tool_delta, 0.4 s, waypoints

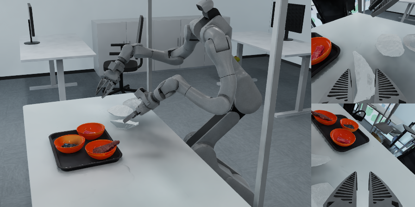R -340 707 2097, -49 69 -53, -87 -35 35, 35. L -152 796 1925, -63 67 39, 52 -1 85, 71. Base. Camera 864, 0 34 94, 100 0 0

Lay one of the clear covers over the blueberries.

R500501500500500500501 L494496546501500500499 B500500500
